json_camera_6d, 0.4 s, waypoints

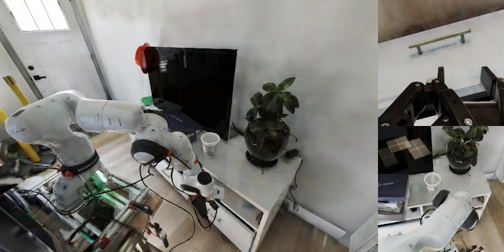R 141 494 972, 18 71 68, -50 -53 69, 52. Camera 1227, -8 -84 -53
{"arm": {"position": [0.141, 0.494, 0.972], "rotation": [-0.849, 0.461, -0.259, -0.498, -0.532, 0.685], "gripper": 0.052}}

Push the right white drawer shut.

{"arm": {"position": [0.108, 0.487, 0.932], "rotation": [-0.855, 0.466, -0.227, -0.479, -0.543, 0.690], "gripper": 0.052}}
